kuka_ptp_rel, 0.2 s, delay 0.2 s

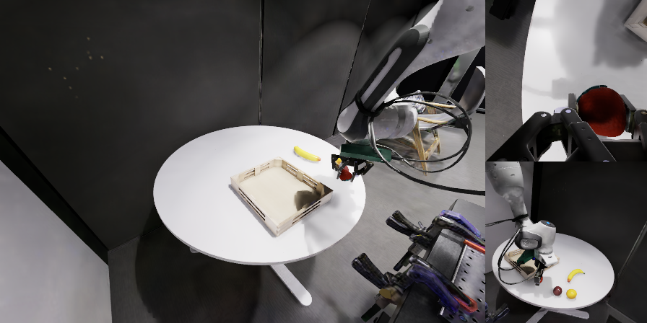R joints 4 33 -16 -132 27 160 25, 481 -140 66, -3 1 -100, 86 50 -2, 42. Camera 280 487 526, 68 -46 -57, -58 -81 -4

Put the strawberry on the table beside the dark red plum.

PTP_REL {A1 -0.96, A2 1.18, A3 0.97, A4 0.67, A5 0.38, A6 0.69, A7 -0.61}
GRIP(2.3)
